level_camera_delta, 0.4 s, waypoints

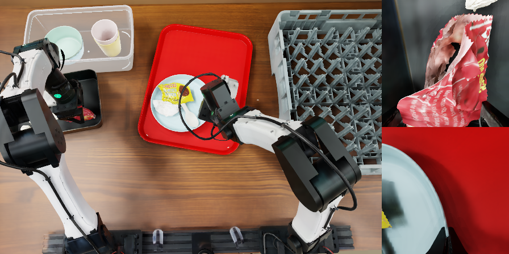R 62 892 365, -18 83 53, 93 32 -18, 3. L -321 876 340, 15 97 -19, -19 22 96, 57. Camera 914, 0 95 32, 100 0 0

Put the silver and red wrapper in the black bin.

R500500500500500500497 L500500500500500500514
